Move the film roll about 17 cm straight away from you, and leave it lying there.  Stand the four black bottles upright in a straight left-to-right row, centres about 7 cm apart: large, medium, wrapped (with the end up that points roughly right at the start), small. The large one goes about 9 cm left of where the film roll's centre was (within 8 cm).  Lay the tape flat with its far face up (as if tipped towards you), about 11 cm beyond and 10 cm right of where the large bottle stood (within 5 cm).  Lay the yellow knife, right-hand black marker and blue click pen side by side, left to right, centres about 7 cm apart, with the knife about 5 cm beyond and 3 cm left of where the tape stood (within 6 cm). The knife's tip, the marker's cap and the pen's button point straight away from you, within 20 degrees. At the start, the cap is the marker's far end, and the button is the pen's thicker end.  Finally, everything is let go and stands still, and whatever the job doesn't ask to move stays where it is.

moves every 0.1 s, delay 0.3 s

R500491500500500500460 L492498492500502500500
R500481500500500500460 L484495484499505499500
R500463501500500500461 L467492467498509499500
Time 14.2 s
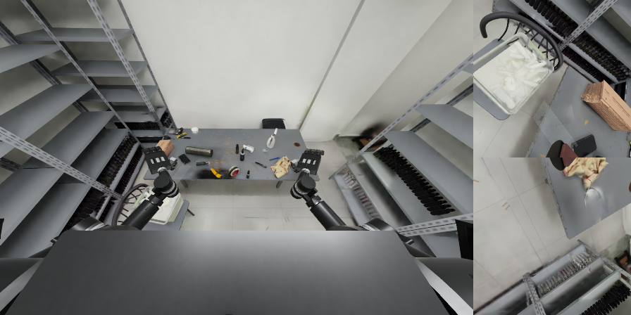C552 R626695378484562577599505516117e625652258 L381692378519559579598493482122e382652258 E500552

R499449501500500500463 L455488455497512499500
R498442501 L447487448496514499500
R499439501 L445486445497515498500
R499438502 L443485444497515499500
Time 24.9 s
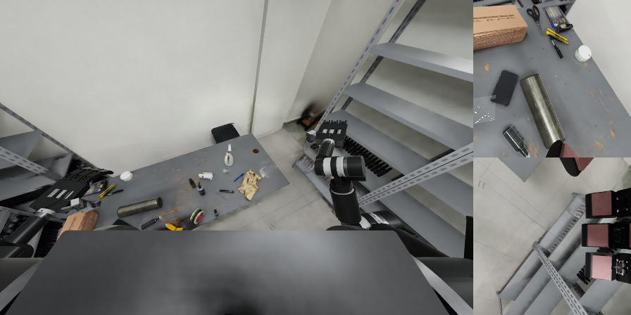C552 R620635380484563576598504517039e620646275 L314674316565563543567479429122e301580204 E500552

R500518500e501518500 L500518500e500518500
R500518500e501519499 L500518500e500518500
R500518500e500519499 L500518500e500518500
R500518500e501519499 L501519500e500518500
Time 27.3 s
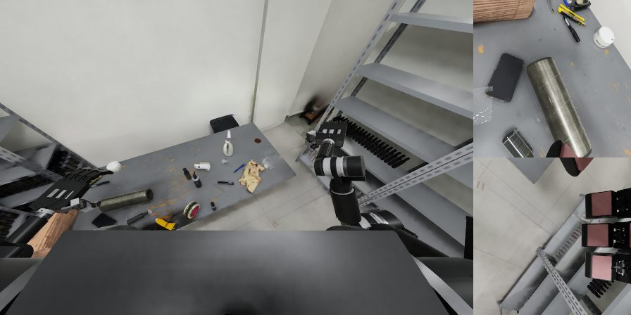C553 R622638378485563576599504516039e622648273 L316676316565563542567479429122e303582204 E500552

R500518500e501519499 L500518500e500518500
R500518500e501519499 L500518500e500518500
R500518500e501519499 L500518500e500518500
R500518500e501519499 L500518500e500518500
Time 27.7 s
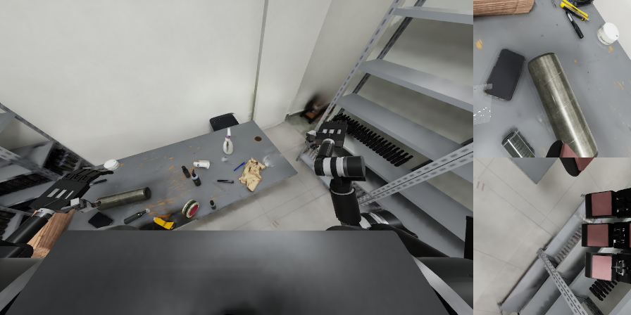C553 R626637376485563576599504516039e625647271 L319675316565563542567479428122e305581204 E500552

R500518500e501519499 L500519500e500518500
R500519500e501519499 L500519500e500518500
R500518500e501519499 L500518500e500518500
R501518500e501518499 L500518500e500518500
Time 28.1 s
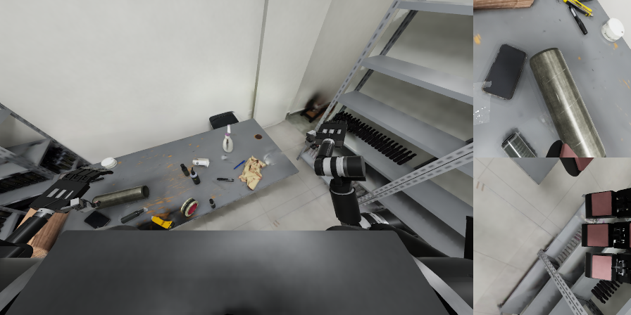C553 R623637381484563576599504516039e623647276 L317675318565563542567479429122e304582206 E500552

R501518500e501518499 L500518500e500518500
R500518500e500519499 L500518500e500518500
R500518500e500519499 L500518500e500518500
R500512500e501513499 L500512500e500512500
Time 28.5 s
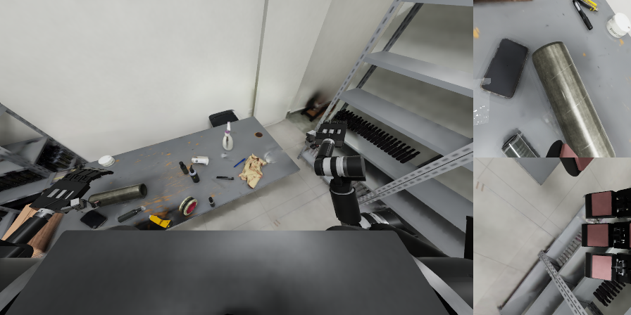C553 R620639383483563576598504518039e622649278 L315677314564563544568479430122e304583202 E500552

R500506500e501506499 L500506500e500506500
R500503500e501504499 L500503500e500503500
R501504499e501505499 L500503500e500503500
R501504499e501506500 L500502501e499503500
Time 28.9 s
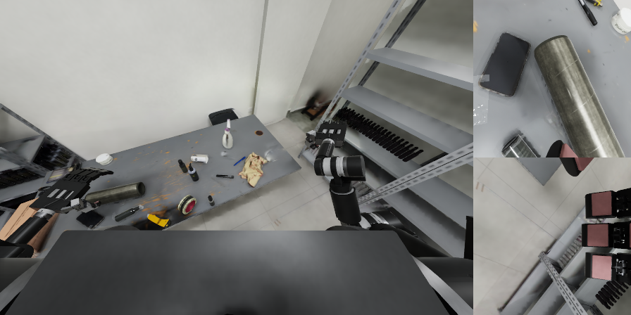C552 R620635381484563576598504517039e622645275 L315673315564563543568479430122e303579203 E500552

R500503500e500506501 L500502501e499503500
R500503501e500505500 L500504499e500504500
R500503500e501504499 L500504500e500503500
R500503499e501504500 L500504500e500503501
